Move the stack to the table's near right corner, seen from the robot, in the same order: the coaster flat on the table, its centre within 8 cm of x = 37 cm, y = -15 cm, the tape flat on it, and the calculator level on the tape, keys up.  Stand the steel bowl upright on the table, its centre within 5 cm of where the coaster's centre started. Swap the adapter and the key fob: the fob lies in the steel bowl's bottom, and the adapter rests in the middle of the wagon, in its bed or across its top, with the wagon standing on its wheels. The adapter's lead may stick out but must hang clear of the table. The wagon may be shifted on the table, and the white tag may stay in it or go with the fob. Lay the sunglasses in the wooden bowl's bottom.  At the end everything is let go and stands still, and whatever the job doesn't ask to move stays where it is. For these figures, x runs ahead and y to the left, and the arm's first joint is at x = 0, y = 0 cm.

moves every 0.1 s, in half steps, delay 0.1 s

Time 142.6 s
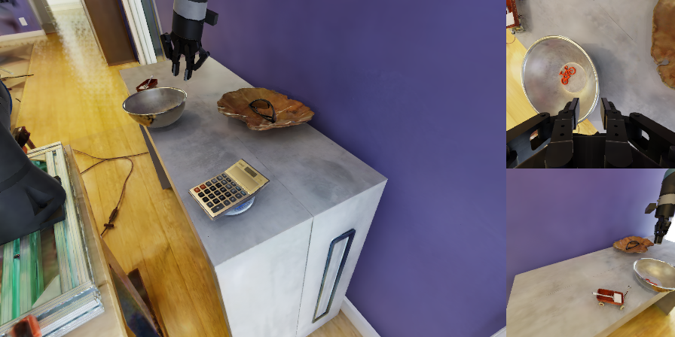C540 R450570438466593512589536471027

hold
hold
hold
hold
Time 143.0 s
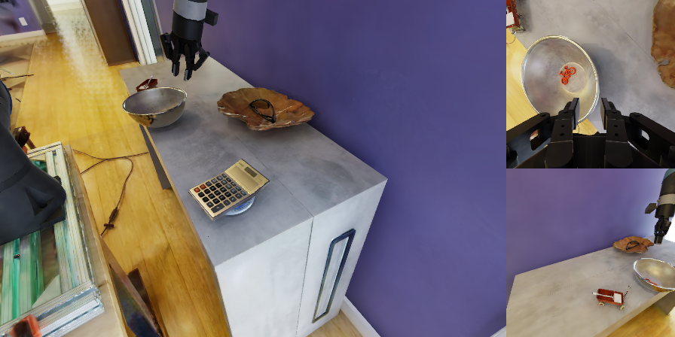C540 R450570438466593512589536471027

done
